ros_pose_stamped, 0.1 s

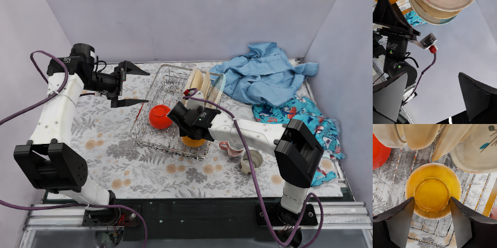R 303 10 105, 68 2 -73, 4 -100 1, 53. L 333 167 307, 28 -76 -59, 87 -6 48, 80. Camera -128 22 849, 52 2 -86, 0 -100 -2
right_pose: {position: {x: 0.3025, y: 0.0104, z: 0.1046}, orientation: {x: -0.930, y: -0.020, z: -0.367, w: 0.001}}
right_gripper: {position: 0.0533}
left_pose: {position: {x: 0.3334, y: 0.1670, z: 0.3073}, orientation: {x: 0.716, y: 0.532, z: -0.129, w: 0.433}}
left_gripper: {position: 0.0800}

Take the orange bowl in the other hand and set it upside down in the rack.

right_pose: {position: {x: 0.3053, y: 0.0113, z: 0.1002}, orientation: {x: -0.933, y: -0.021, z: -0.359, w: 0.010}}
right_gripper: {position: 0.0367}
left_pose: {position: {x: 0.3333, y: 0.1668, z: 0.3075}, orientation: {x: 0.716, y: 0.532, z: -0.129, w: 0.433}}
